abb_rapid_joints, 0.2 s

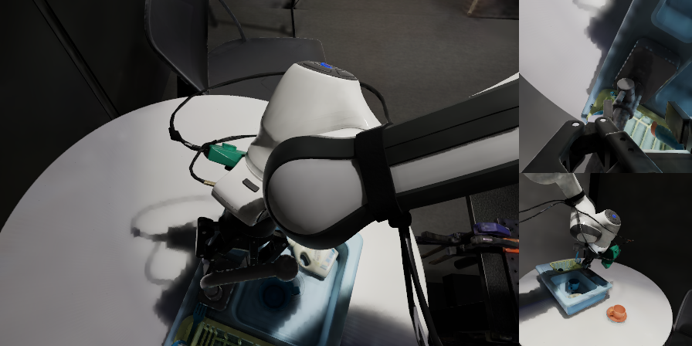R joints -15 31 12 -104 48 143 -141, 715 29 167, 32 50 -80, -92 -6 -40, 50. Camera 652 127 721, 4 -45 -89, -100 -10 0
MoveAbsJ [-15.2,31.3,12.1,-103.8,47.6,142.9,-141.3], vmax, fine, tool0;
g_MoveTo 50.4;

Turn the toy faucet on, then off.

MoveAbsJ [-14.8,33.7,11.7,-101.1,46.5,142.6,-140.9], vmax, fine, tool0;
g_MoveTo 49.9;
